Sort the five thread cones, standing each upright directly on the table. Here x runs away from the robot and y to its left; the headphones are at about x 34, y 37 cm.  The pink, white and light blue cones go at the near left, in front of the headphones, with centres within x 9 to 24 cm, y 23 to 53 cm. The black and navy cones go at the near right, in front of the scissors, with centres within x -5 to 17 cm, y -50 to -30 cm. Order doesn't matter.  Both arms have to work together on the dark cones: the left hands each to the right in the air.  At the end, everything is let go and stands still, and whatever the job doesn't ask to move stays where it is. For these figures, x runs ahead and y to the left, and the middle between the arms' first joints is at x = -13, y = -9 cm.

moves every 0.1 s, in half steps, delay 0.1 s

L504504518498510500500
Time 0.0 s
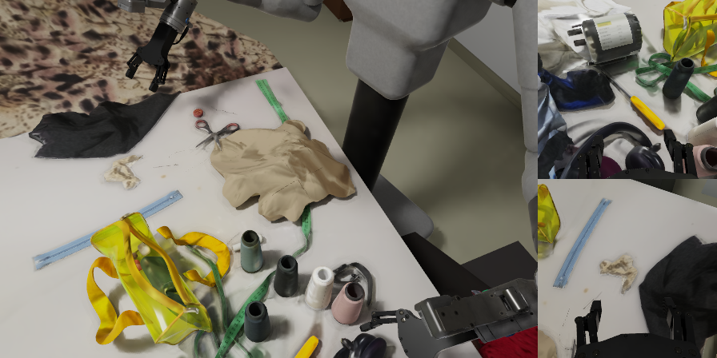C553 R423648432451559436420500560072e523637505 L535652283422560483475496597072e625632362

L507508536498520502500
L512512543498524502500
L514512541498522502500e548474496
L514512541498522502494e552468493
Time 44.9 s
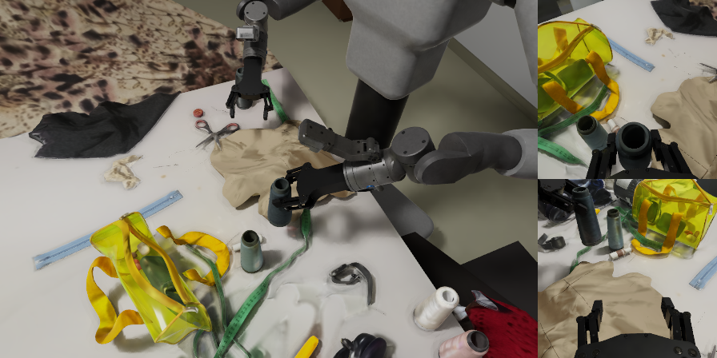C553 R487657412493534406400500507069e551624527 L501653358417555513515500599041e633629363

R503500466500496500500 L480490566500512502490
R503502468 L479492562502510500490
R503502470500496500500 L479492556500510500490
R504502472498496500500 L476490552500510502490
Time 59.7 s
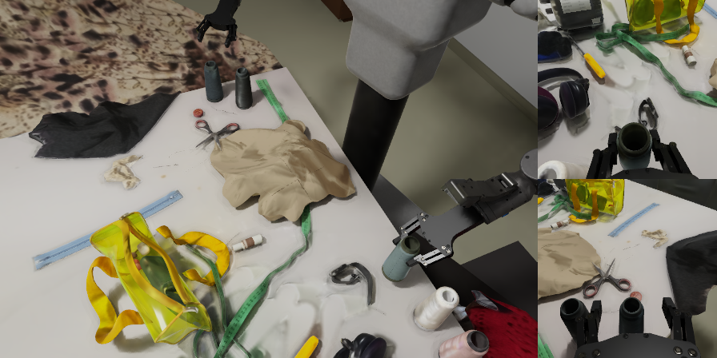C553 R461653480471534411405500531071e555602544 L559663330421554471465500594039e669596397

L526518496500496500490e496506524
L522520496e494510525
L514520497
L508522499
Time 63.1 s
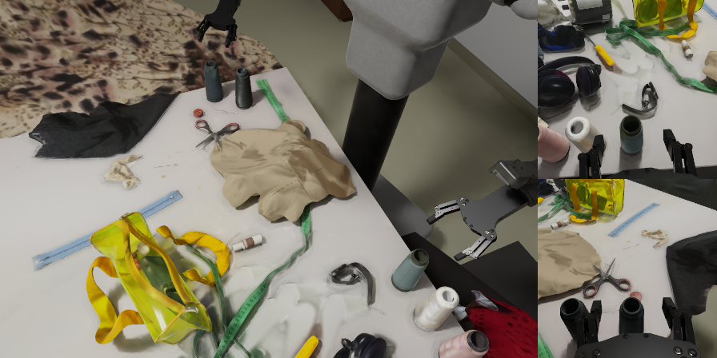C553 R461653480471534411405500531071e555602544 L575655332423555468462500593071e667589416

hold
hold
hold
hold
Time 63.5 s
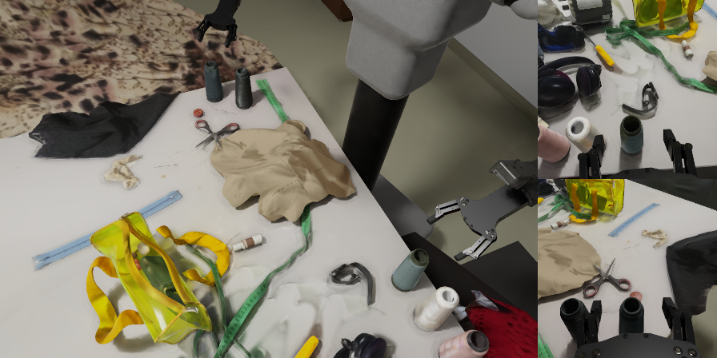C553 R461653480471534411405500531071e555602544 L575655332423555468462500593071e667588416

hold
hold
hold
hold
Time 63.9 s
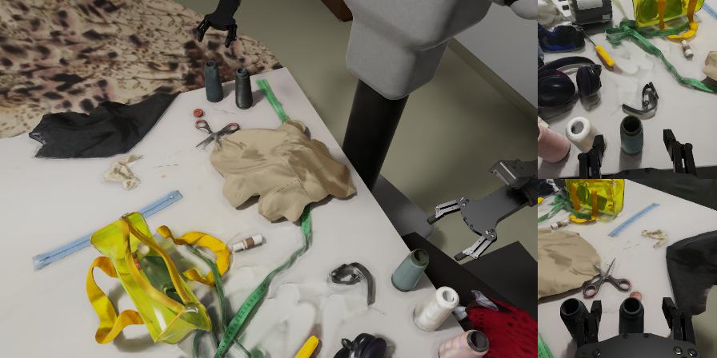C553 R461653480471534411405500531071e555602544 L575655332423555468462500593071e667588416

done
